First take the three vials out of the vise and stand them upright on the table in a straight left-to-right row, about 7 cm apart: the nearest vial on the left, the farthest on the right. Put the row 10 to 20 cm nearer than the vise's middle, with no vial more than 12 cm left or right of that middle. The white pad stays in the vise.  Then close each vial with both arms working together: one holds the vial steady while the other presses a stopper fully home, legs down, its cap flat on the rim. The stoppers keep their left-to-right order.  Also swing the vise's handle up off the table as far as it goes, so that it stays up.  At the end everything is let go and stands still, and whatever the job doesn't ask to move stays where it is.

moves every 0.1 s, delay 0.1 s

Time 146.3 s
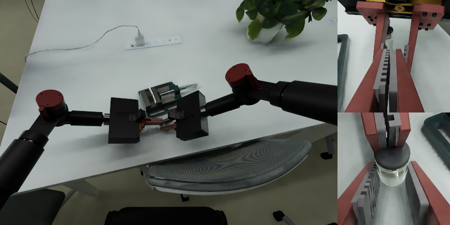C559 R497632315426567503504500600020e576533266 L497623315594531512513500401002e422582237

L499503501
L499502501
hold
hold
hold
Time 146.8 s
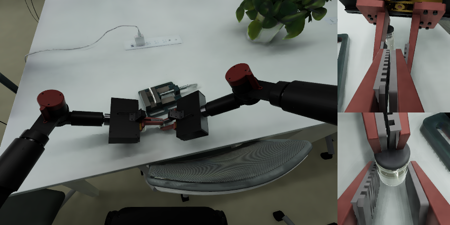C559 R497632315426567503504500600020e576533266 L497623315594531512513500401002e422582237

L498498499
L497495499
L496494498
L496493499
L498497499
hold
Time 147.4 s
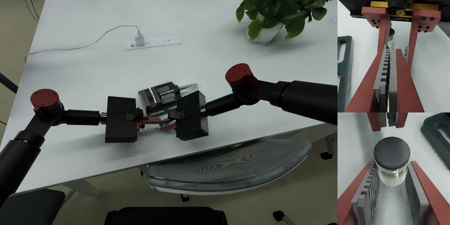C559 R497632315426567503504500600020e576533266 L495621315594531513514500401002e422583236

hold
hold
R500500500500500500515 L501499499
R500500500500500500515 L501498500
R501497501500500500508 L500497500
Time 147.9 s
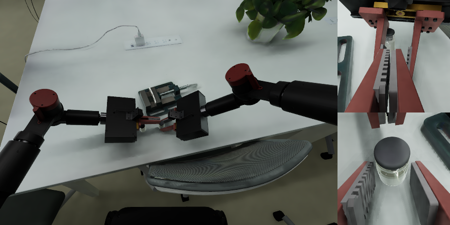C559 R497632315426567503504500600030e576533266 L495621315594531513514500401002e422583236

R501495501 L501497499
R501494501 L500498500
R501495501 L499498500
R501495501 L498498500
R500496500 L498498500
